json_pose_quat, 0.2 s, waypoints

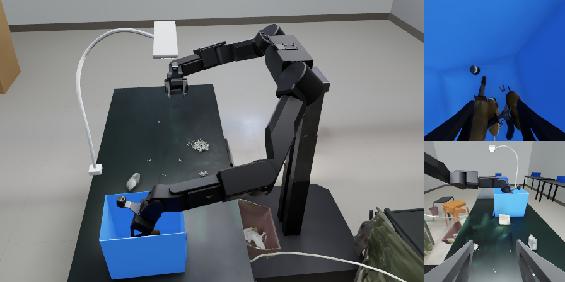R 422 -132 263, 1 100 -4, 100 -1 0, 54. L 582 467 94, 50 -10 -86, -18 -98 1, 53. Camera 432 1384 1056, -9 -82 -56, -99 11 0
{"right": {"position": [0.422, -0.132, 0.263], "rotation": [0.490, -0.511, -0.507, -0.492], "gripper": 0.054}, "left": {"position": [0.582, 0.467, 0.094], "rotation": [0.030, 0.960, -0.085, 0.264], "gripper": 0.053}}

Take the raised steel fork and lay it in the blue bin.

{"right": {"rotation": [0.491, -0.511, -0.507, -0.490], "gripper": 0.055}, "left": {"position": [0.565, 0.475, 0.146], "rotation": [0.022, 0.957, -0.077, 0.279], "gripper": 0.055}}
